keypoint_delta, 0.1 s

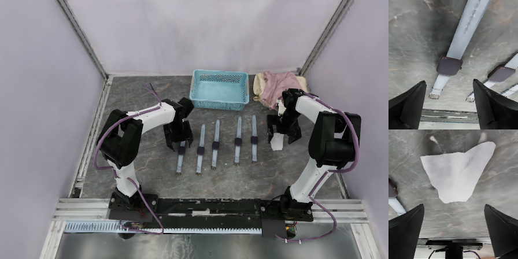R 373 827 414, -1 100 -2, 99 0 -11, 86. L -86 826 387, 0 100 0, 97 0 24, 68. Camera 869, -3 87 50, 100 3 0

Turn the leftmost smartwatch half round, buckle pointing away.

R500500500496500500505500499 L500521502505499500496500498
